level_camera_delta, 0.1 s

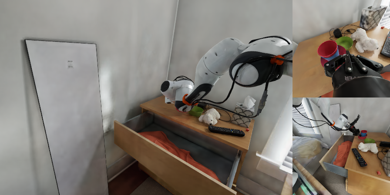R 342 413 951, 65 56 52, 50 21 -84, 2. Camera 507, 3 36 93, 100 -7 0

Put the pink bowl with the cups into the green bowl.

R556469503499500498499
